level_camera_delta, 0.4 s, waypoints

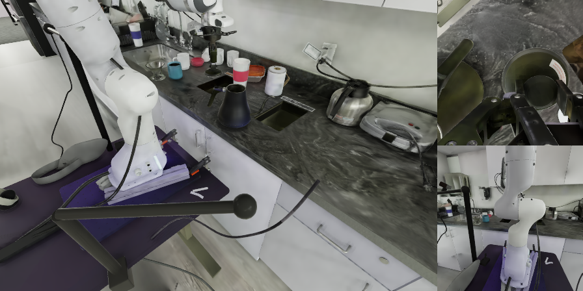R -26 363 954, 1 100 0, -8 0 100, 38. Camera 549, 0 67 75, 100 0 0

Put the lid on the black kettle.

R595457374500541501462
